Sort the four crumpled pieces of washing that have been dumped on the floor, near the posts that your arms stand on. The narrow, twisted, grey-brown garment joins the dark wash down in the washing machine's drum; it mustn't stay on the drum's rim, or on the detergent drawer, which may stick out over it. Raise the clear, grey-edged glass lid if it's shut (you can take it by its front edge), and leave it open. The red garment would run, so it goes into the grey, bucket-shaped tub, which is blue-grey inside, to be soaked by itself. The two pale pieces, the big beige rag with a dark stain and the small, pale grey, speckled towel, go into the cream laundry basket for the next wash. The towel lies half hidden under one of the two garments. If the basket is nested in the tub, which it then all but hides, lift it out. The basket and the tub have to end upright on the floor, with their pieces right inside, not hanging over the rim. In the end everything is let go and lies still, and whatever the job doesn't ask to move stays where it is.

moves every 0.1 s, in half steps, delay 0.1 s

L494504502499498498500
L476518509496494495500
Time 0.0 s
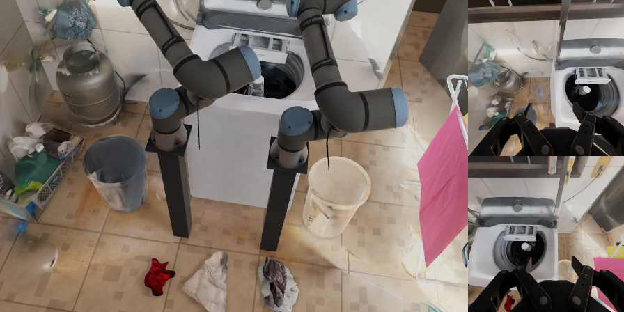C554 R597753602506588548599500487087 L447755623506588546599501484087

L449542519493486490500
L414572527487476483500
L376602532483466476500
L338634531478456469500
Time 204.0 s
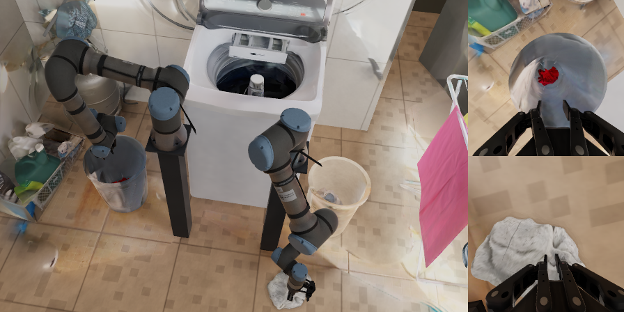C554 R594999435500600501464501407021 L353960580506600501575495566050

R501502498500500500493
hold
hold
hold
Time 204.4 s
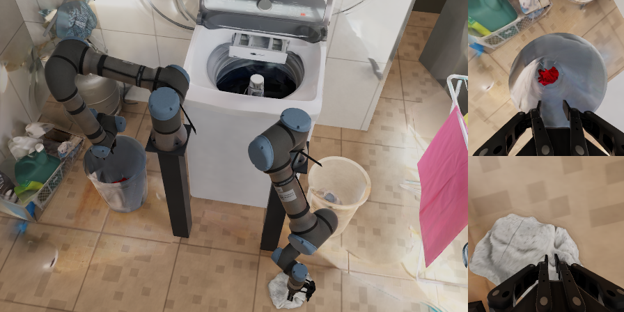C554 R594999435500600501464501407018 L353960580506600501575495566050

hold
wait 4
R500498500500500500490
hold
hold
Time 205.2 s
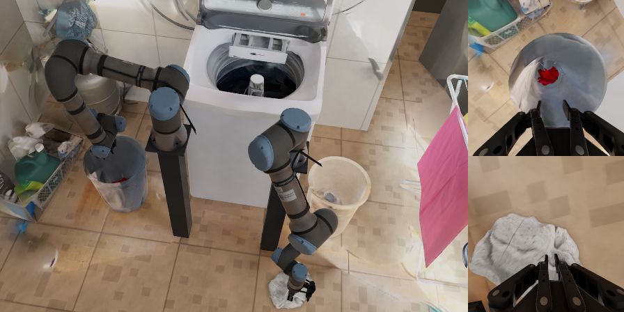C554 R594999435500600501464501407017 L353960580506600501575495566050

hold
hold
hold
hold
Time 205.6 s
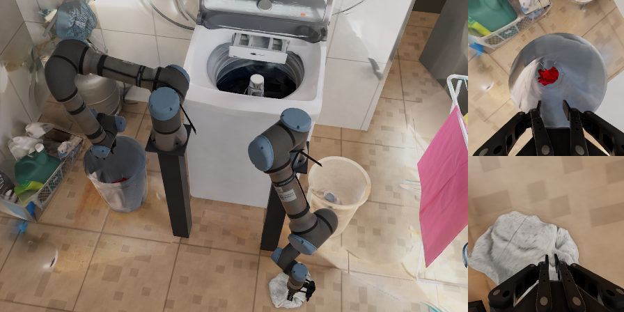C554 R594999436500600501464501407016 L353960580506600501575495566050

hold
hold
R501496498
R501496498
R501496498
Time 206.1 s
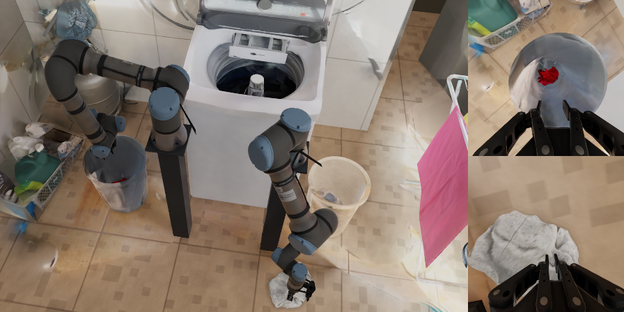C554 R594999436500600501464501407015 L353960580506600501575495566050

R501498498500500500485
R501498498500500500486
R501498498500500500487
R501498498500500500489
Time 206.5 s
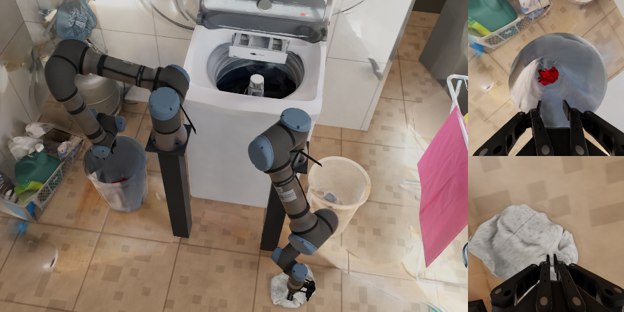C554 R594999436500600501464501407010 L353960580506600501575495566050

R501498498500500500490
R503498497500500500490
R503500497500500500490
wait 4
R502502499
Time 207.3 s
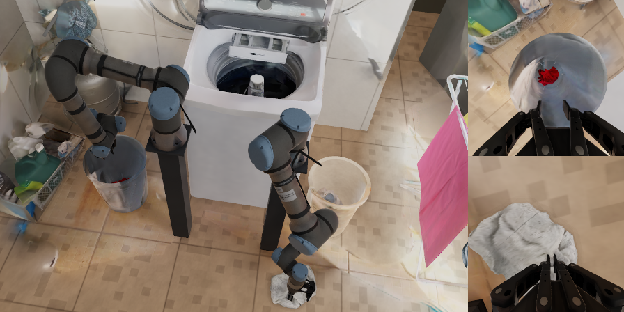C554 R594999435500600501464501407010 L353960580506600501575495566050

hold
hold
R497502503
R495502504
R495502504
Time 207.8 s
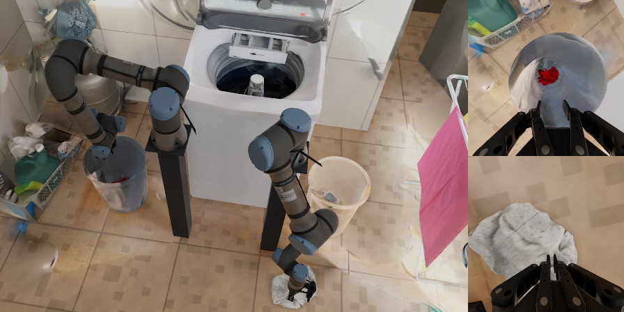C554 R594999435500600501464501407009 L353960580506600501575495566050

R500500500
R500500500
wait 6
R502478499
R504456499
R510420499500498500491
R516394499
R514408498
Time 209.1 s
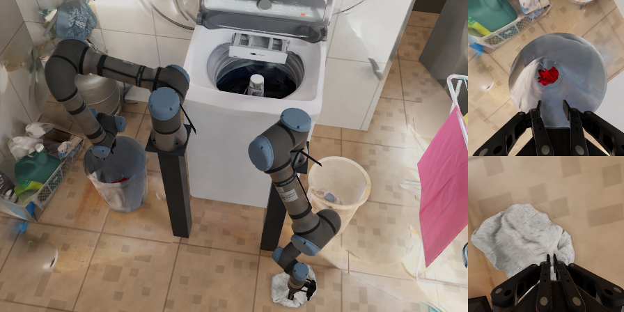C554 R594999436500600501464501407009 L353960580506600501575495566050

R512432499
R508458498
R505476496
R505488496
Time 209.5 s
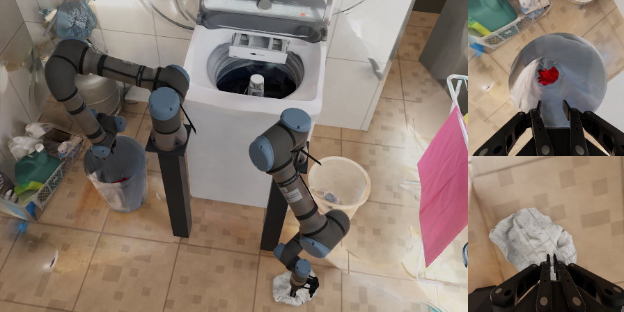C554 R595999436500600501465501406009 L353960580506600501575495566050

R505492496
R505496496
R503498497
hold
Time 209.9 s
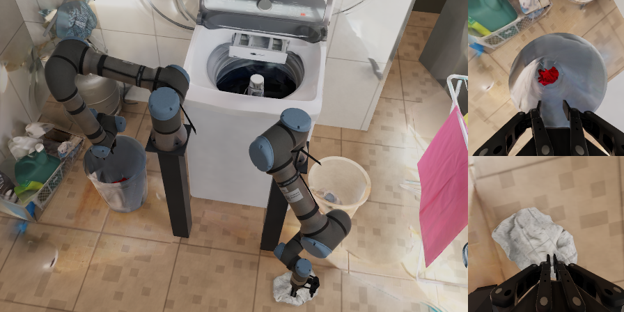C554 R596999435500600501465501406009 L353960580506600501575495566050

hold
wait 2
R506474505500494500491
R513446509500492500491
R526406519502484501491
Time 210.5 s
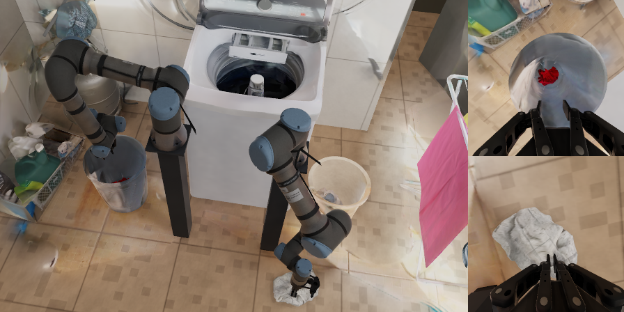C554 R596999435500600501465501406009 L353960580506600501575495566050

R541372528502480501491
R551350539502474501491
R558336548502470501491
R545372539502476501491
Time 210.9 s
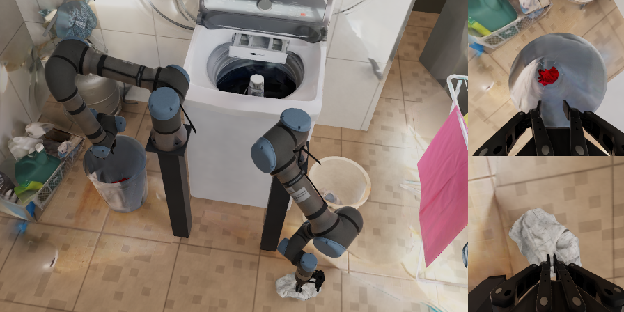C554 R600999438500600502472501404009 L353960580506600501575495566050

R546368543502474501491
R549364546503472503491
R552352551503470503491
R556338557503466503491
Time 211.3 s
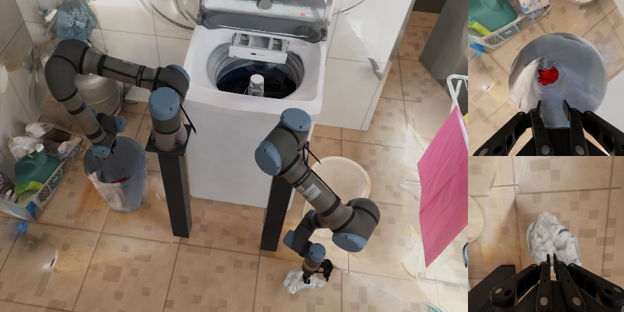C554 R607999443499600503483502401009 L353960580506600501575495566050

R544374545502474501491
R544368545502474501491
R545364547502474501491
R549350552502474501491
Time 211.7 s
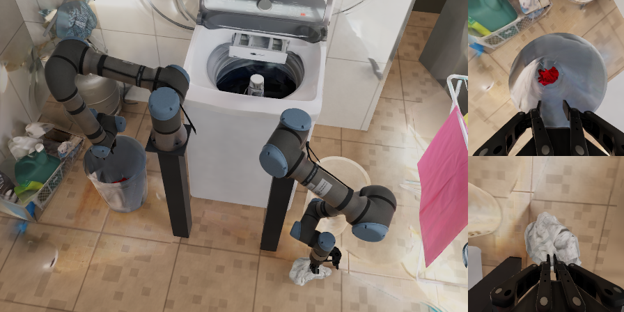C554 R613999449497600503495503400009 L353960580506600501575495566050

R554338557502472501491
R542372544501478502491
R543370546501478502491
R543366548501478502491
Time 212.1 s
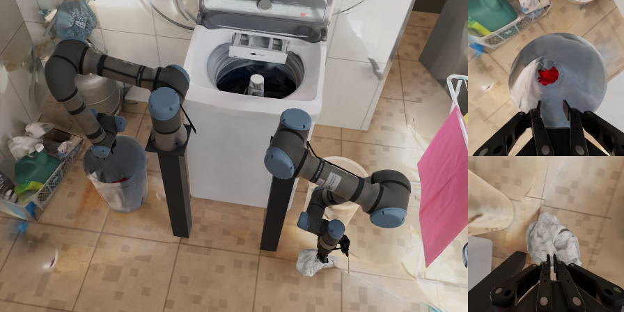C554 R619985455496600504506504400009 L353960580506600501575495566050

R549352554501476502491
R553340562502474501491
R541374548502480501491
R540372553502480501491
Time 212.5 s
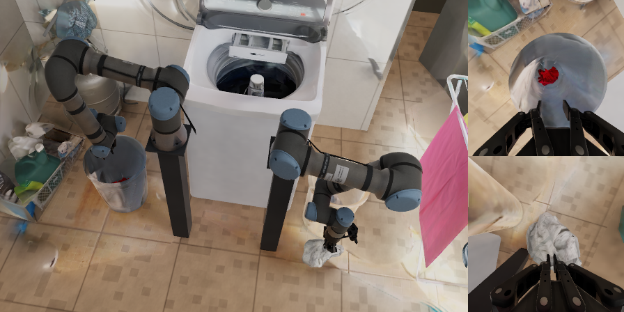C554 R625968461495600504515505401009 L353960580506600501575495566050

R540368557501478502491
R544356566501476504491
R547346576501474504491
R534378561503480503491
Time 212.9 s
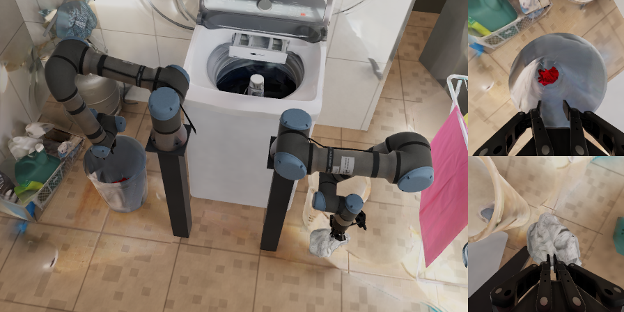C554 R630952468494600504524505403009 L353960580506600501575495566050

R533378570503478503491
R533376576503478503491
R537368591506474505491
R540362603506472505491
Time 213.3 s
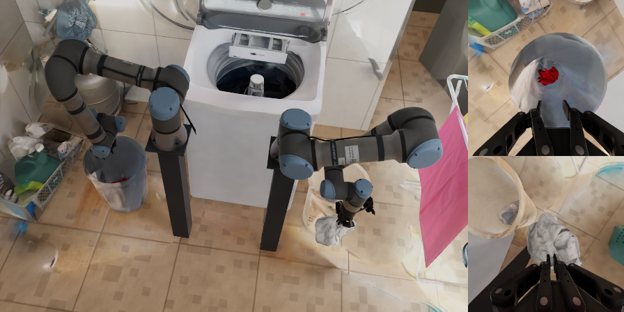C554 R635937476493600505533507406009 L353960580506600501575495566050

R540362615506472507491
R529394592506478505491
R529398598506480507491
R529400606508480506491
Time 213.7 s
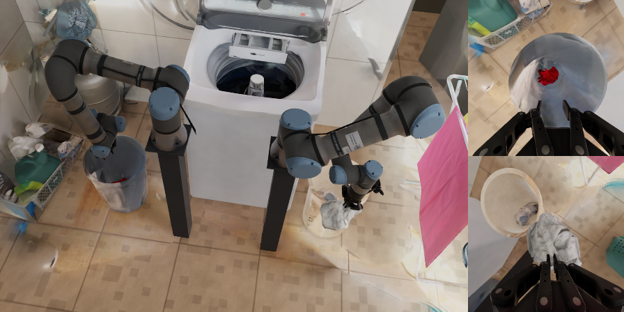C554 R641921488490599506543510410009 L353960580506600501575495566050

R531394622509478508491
R531390637509478510491
R530388645510478512491
R520414613507482510491
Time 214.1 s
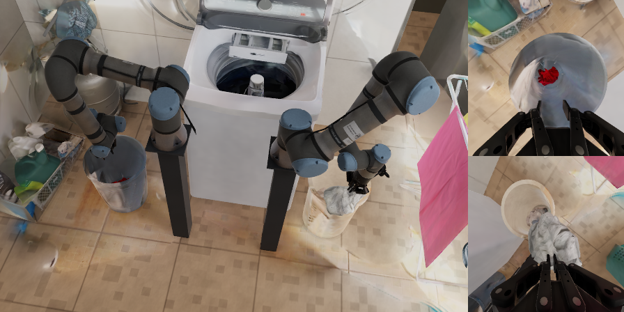C554 R645909502487599509550514415009 L353960580506600501575495566050

R519414615505484511491
R518414620506482513491
R513432596503486510491
R508450569502490508491
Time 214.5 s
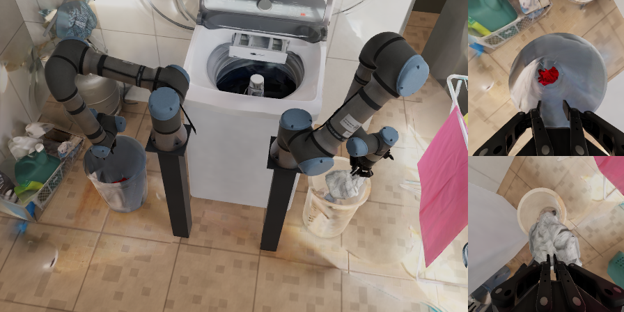C554 R648899517482598510556519419009 L353960580506600501575495566050

R504470541501494504491
R502484520
R501492510
R499496504
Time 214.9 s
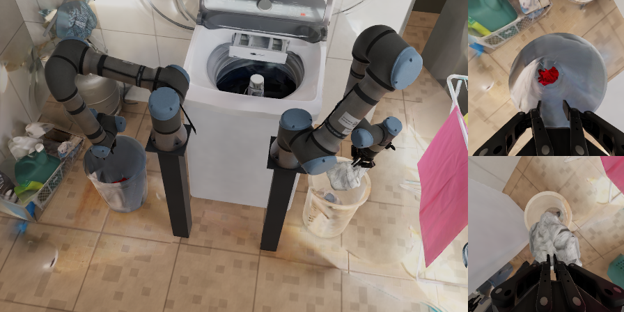C554 R648894523479597510558521421009 L353960580506600501575495566050

hold
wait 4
R504508501
R516524512
R535548527499498502491
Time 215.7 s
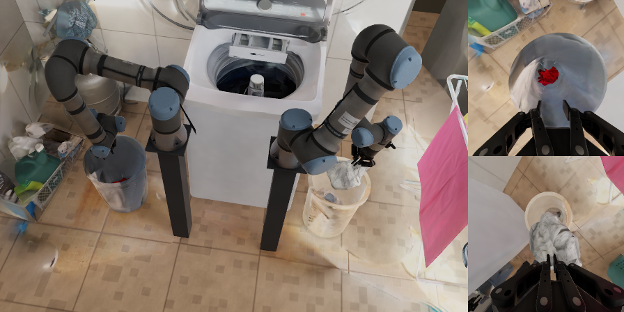C554 R648894524479597510558521421009 L353960580506600501575495566050

R558582548499496502491
R573618566499494504491
R582656582497492505491
R583694590497490505491
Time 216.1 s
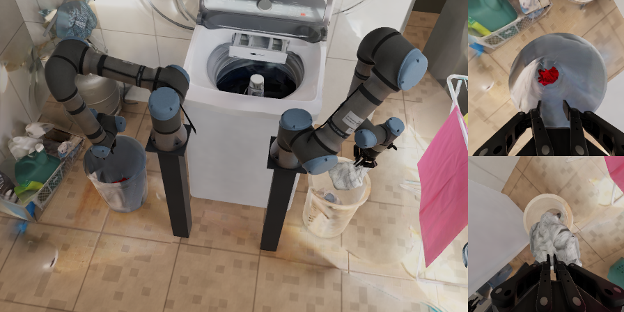C554 R654902528478597510559521422009 L353960580506600501575495566050

R574730595497490505491
R553688574497492503491
R537708570497492503491
R520724563497490505491
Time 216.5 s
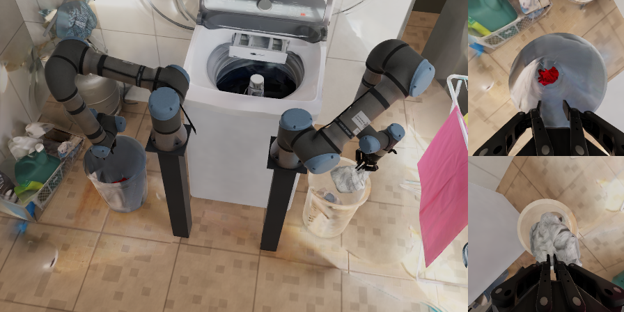C554 R663925539475597507562521424009 L353960580506600501575495566050

R505748559497490505491
R498700544497492505491
R483704536497492503491
R472698525497492503491
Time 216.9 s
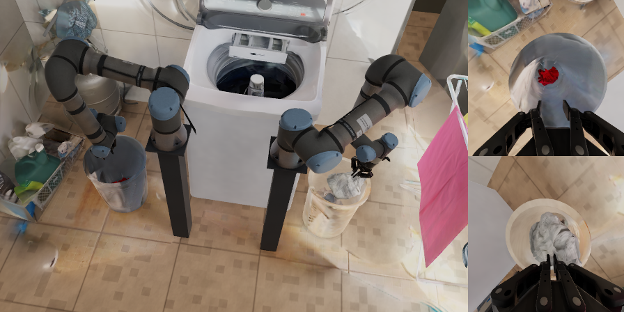C554 R665951546473596505564522426009 L353960580506600501575495566050

R464694519497492503491
R462676511499494502491
R466638506
R476592503
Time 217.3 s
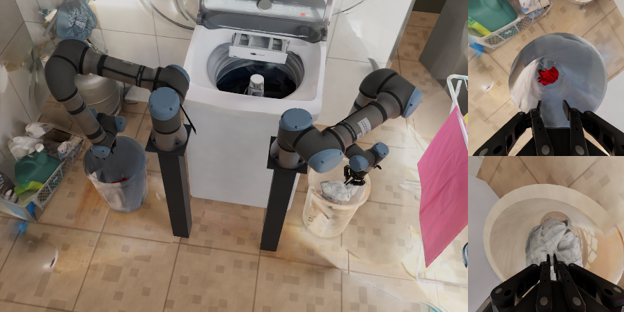C554 R662974549472596503566522428009 L353960580506600501575495566050

R485556500
R492530500
R496516499
R498508501
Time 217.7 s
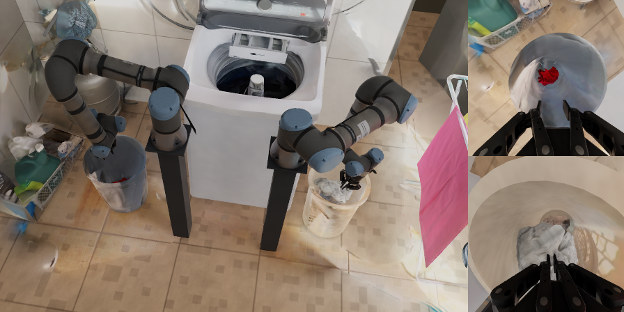C554 R659982549472596503566522428009 L353960580506600501575495566050

R498504501
hold
hold
hold
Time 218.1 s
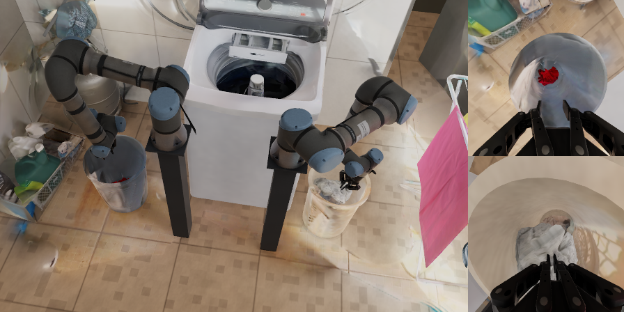C554 R659983549472596503566522428009 L353960580506600501575495566050

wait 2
R500500500500500500540
R500500500500500500540
R500500500500500500540
R500500500500500500540
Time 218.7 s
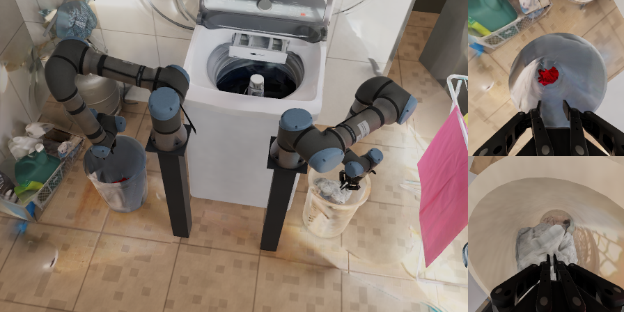C554 R659983549472596503566522428016 L353960580506600501575495566050

R500500500500500500527
R500500500500500500511
hold
hold
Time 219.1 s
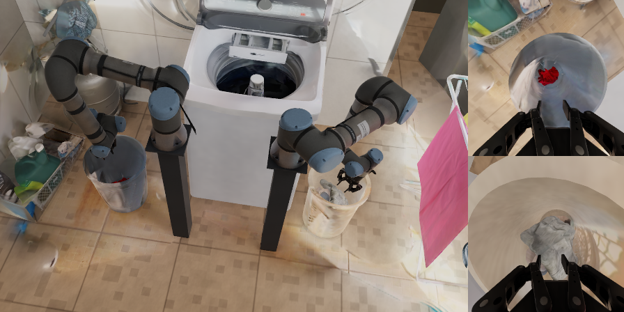C554 R659983549472596503566522428049 L353960580506600501575495566050

hold
hold
hold
hold
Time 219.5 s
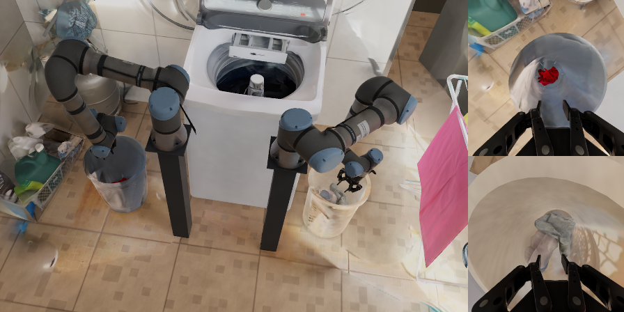C554 R659983549472596503566522428049 L353960580506600501575495566050

hold
R506478500
R513458500
R520426498500502500500
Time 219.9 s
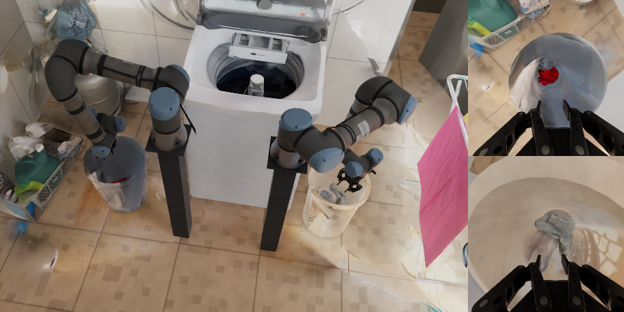C554 R659983549472596503566522428049 L353960580506600501575495566050

R528400496501504498500
R529380492
R530366489
R527358484501504498500
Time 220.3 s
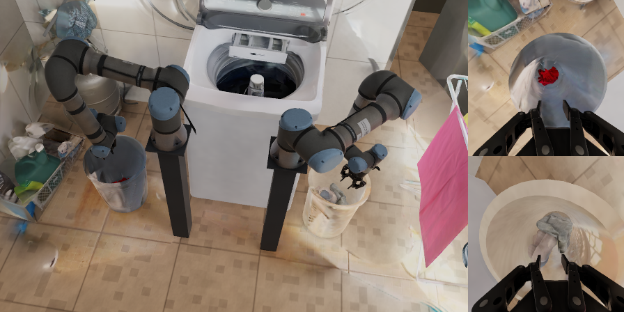C554 R662972549472596504566522428049 L353960580506600501575495566050

R522354481501506498500
R514388483
R509422487
R504454491
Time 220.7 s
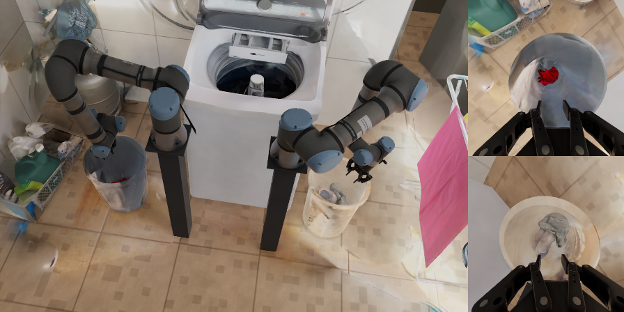C554 R665956547473596505564522427049 L353960580506600501575495566050

R503476495
R501488498
R501494498
hold
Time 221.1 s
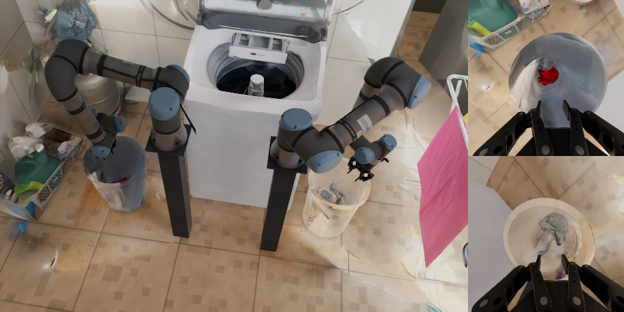C554 R665952546474596506564522426049 L353960580506600501575495566050

hold
hold
hold
hold
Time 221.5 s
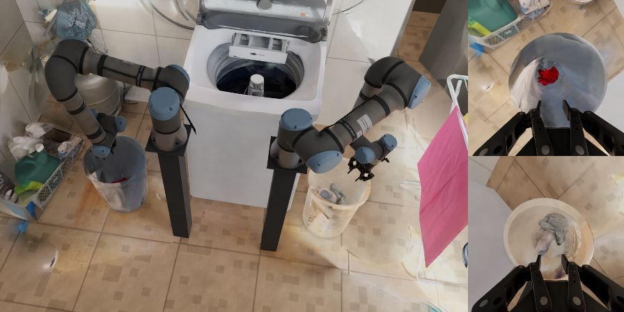C554 R665952546474596505564522426049 L353960580506600501575495566050

hold
hold
hold
hold
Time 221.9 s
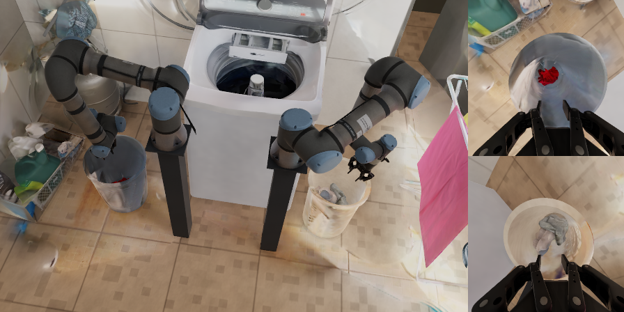C554 R665952546474596505564522426049 L353960580506600501575495566050

hold
hold
hold
hold
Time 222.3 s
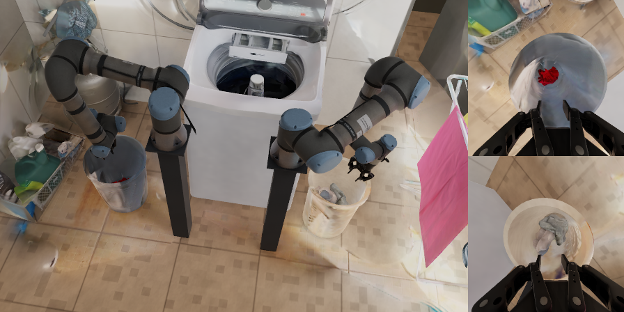C554 R665952546474596505564522426049 L353960580506600501575495566050

hold
hold
hold
hold
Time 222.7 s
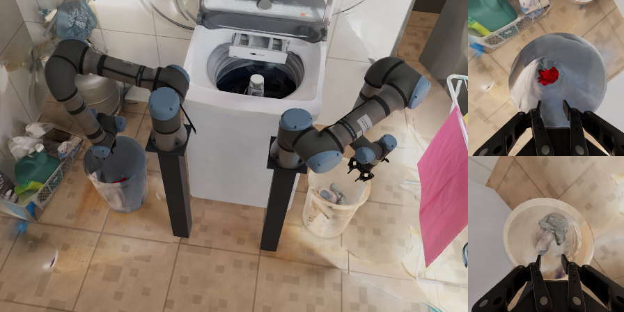C554 R665952546474596505564522426049 L353960580506600501575495566050

done
